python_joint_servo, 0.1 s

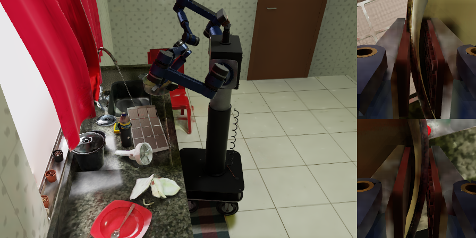R joints 28 69 -114 -95 -86 -60, 375 -96 377, 50 -5 -86, -11 -99 0, 8. L joints -27 64 -111 107 -81 76, 396 95 377, 64 -7 -76, -10 -99 1, 7. Torso joints 178. Base. Camera 100 1869 1360, 7 -82 -56, -100 -8 0
right.servo_j([0.487, 1.207, -1.984, -1.658, -1.501, -1.053])
right.gripper.move(0.008)
left.servo_j([-0.464, 1.115, -1.945, 1.875, -1.417, 1.332])
left.gripper.move(0.007)
torso.move(0.178)
base.move(0.000, 0.000, 0.000)

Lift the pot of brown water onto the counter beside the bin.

right.gripper.move(0.000)
left.gripper.move(0.000)
base.move(-0.002, 0.010, 0.008)
